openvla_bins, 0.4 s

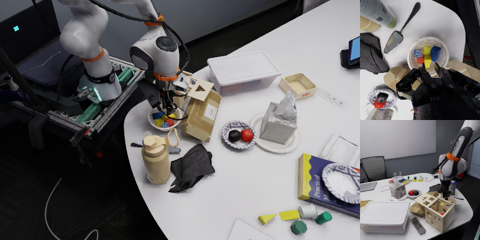R -59 -45 979, -5 58 81, -49 -72 49, 37. Camera 834, 0 -62 -79

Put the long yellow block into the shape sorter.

127 130 131 128 128 128 105
